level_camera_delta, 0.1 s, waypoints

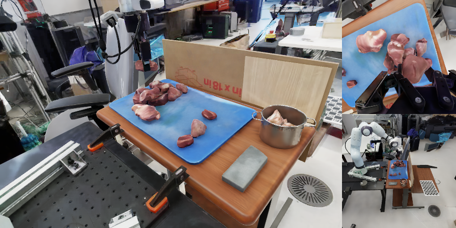R -115 227 673, -1 100 -2, -34 2 94, 51. Camera 358, -6 54 84, 99 11 0

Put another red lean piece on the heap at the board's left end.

R490540520502501499462
